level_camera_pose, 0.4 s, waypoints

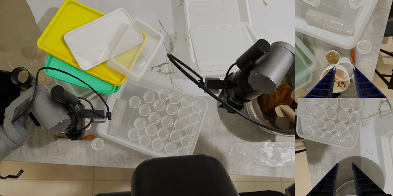R 240 899 206, -26 96 -8, 10 11 99, 33. L -215 958 138, 17 99 0, 5 -1 -100, 40. Camera 1068, 0 97 23, 100 0 0
R560725301474596492510511599033 L446740285517599500505499400040

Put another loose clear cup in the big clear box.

R560725301474596492510511599032 L480744286517599498488500401038
